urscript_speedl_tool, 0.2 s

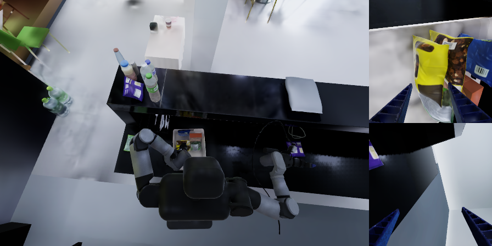R 817 1025 112, 96 27 0, 26 -93 -27, 102. L 16 1171 239, 5 90 44, 2 -44 90, 63. Camera 1281, 1 93 36, 100 -1 0

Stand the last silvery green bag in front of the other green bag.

speedl(in_tool([0.000, 0.000, 0.000, 0.00, 0.00, 0.00]), a=5) # right
rq_move(0) # right
speedl(in_tool([-0.005, 0.023, -0.068, 0.00, 0.00, 0.00]), a=5) # left
rq_move(98) # left
